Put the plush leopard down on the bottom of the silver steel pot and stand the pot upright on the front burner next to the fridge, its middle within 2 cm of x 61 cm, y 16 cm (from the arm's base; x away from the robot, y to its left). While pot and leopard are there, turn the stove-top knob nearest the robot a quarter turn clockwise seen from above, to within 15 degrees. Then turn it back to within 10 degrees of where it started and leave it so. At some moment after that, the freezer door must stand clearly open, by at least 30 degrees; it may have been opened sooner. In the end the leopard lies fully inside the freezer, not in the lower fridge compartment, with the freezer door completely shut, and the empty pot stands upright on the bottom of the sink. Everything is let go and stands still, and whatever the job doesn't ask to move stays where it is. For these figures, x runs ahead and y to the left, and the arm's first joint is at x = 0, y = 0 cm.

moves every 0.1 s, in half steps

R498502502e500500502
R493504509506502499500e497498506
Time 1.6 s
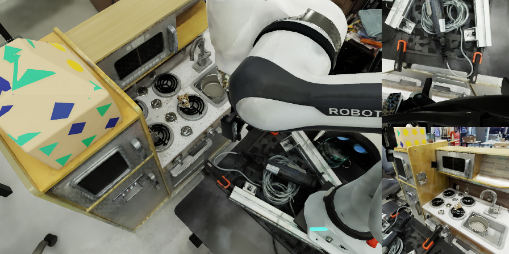C564 R532637315523597492442507419084e611532258

R482510520514504500500e493496513
R470516534522508501500e488494521
R456522541530512503500e483492530
R443528545535514506500e478490539
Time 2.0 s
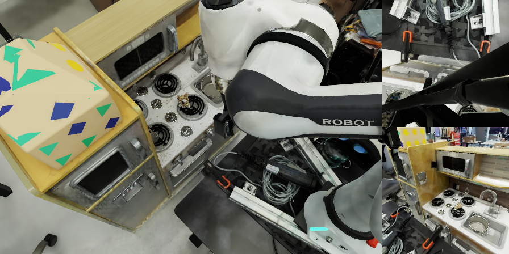C564 R527639320522598502439515422084e610531260

R429532546540514512500e473490545
R416534542540512516500e467490548
R403536531539512522500e463492548
R393538516535510526500e457492547
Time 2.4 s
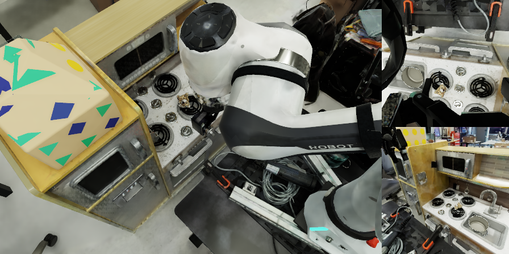C564 R514643326514597522433525430084e605530266

R385538501532508533500e453494546
R381540481526504535500e450496542
R381542463520502538500e448498538
R385542445512498539500e445500532
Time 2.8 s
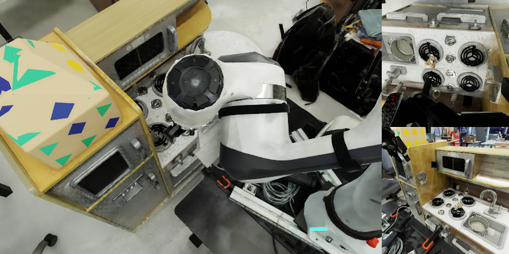C564 R496648323497593535428522434084e598529272

R394542432506498538500e447502528
R406542420500496534500e448502524
R420540417495494531500e452504520
R434536417493494527500e457504515
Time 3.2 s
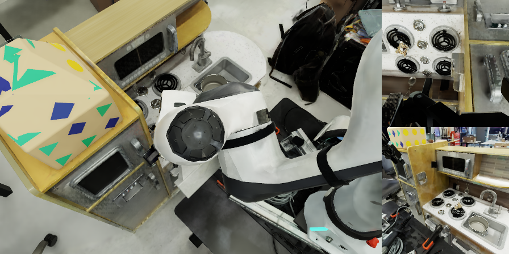C564 R481653311479591536428510431084e591530275

R449532427491496523500e463504510
R465526442492496517500e473504507
R479518460493498511500e483502506
R492510479495500507500e491502505
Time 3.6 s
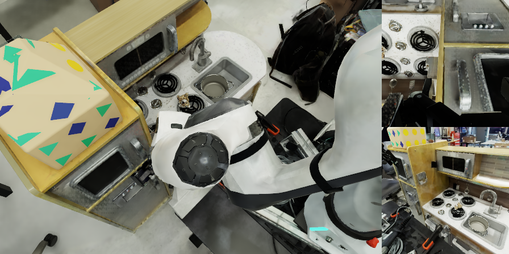C564 R475657302470590532429502429084e586530276

R497504492
hold
hold
hold
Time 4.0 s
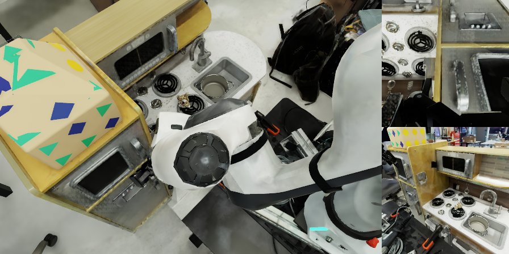C564 R475657301470590531429500430084e586530277

hold
R502502498
hold
hold
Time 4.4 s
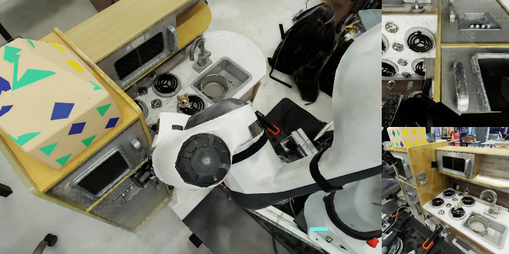C564 R475657301469590531429500430084e586530277

hold
hold
hold
R486512516500500500460
R471524529500500500460
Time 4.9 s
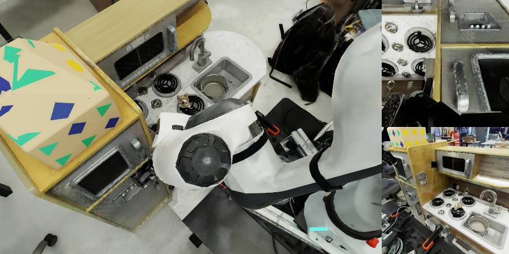C564 R475658301469590531429500430077e585530277

R457536543500502498462
R442544553500502498471
R436546556500502498480
R434546556498502498489
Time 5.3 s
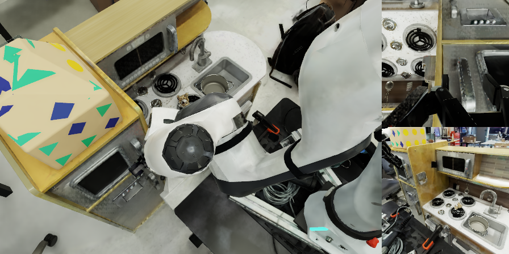C564 R470663307470590531428500430044e577532279

R448532540500500498494
R463520526
R474508515
R483500510
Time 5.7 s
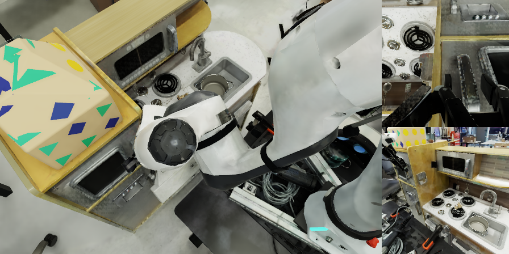C564 R465667310471591530428500431039e570534281

R487496510
R489496509
R491498509
R495500507
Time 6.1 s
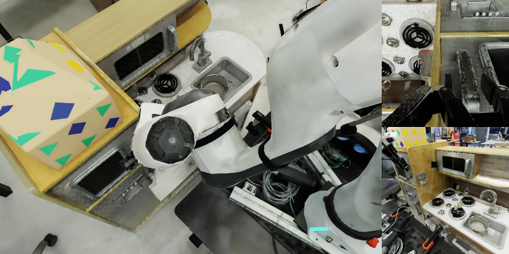C564 R464666312470590531428500431039e570535282

R496502502
hold
R500502496498500500460
R502500498498500500460
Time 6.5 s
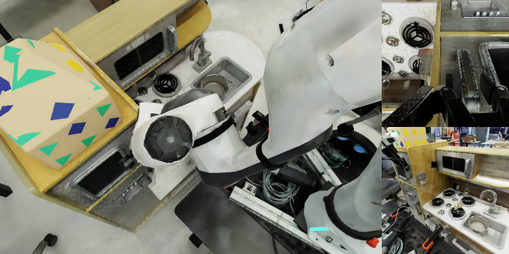C564 R464666312470591531429500430032e569535282

R502500498498502500462
R502500498498502500472
R504500502500502500480
R504500502500502500480
R504500502500502500480
R504500502
R504500502
R504500502
R504500502
R511500493498510498490
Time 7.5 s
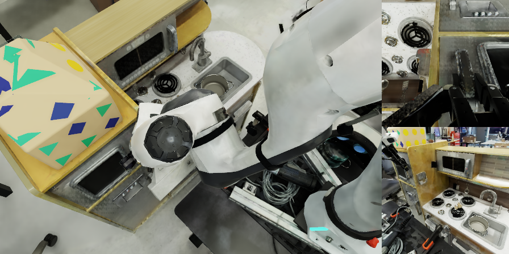C564 R463666311470591530429500430020e569535282

R518500482498518498490
R528500467496532496490
R537500452495544494490
R543500439493552495490
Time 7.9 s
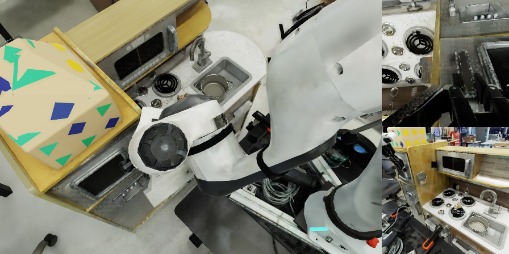C564 R466666308476592532420499440020e570534280

R542500431493556495490
R540500427493558495490
R536500427493558495490
R530500426494558497490
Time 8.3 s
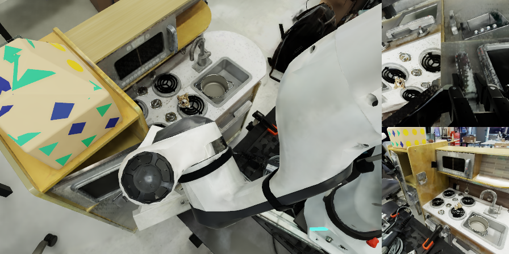C564 R471666297487594532407499463021e572533277

R524500427494558497490
R519500423496560498490
R515498420498560498490
R509498416502562498490
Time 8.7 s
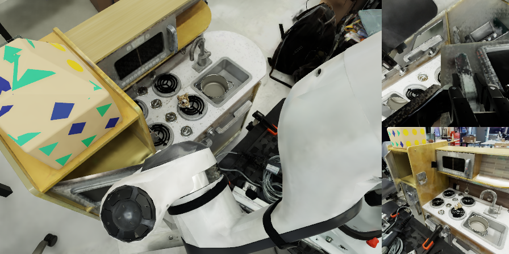C564 R474666284496595531401499489021e572534274

R504498415502562498490
R498498414504560498490
R492498414504556498490
R484498415504552498490
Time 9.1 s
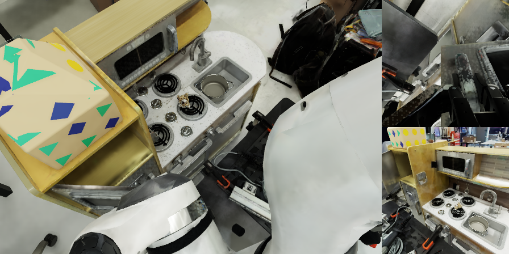C564 R474666271504595531401499515021e567535271

R480498412504550498490
R472498411504546498490
R466500411504542496490
R472500431504530496490
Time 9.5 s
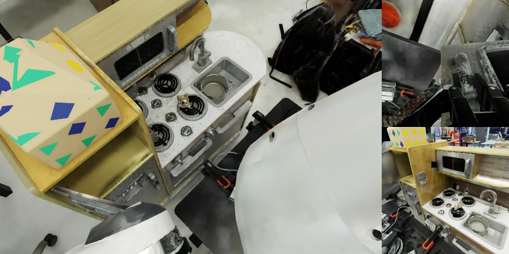C564 R471666260511595529407500536021e561538268

R468500435504526498490
R467500439502524498490
R465500440502522498490
R466500446502518498490
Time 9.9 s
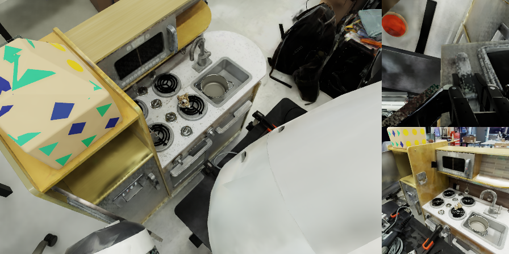C564 R468666254515595528412500547021e556541266

R466500450502514500490
R469500455500512500490
R471500461500510500490
R472500463500510500490
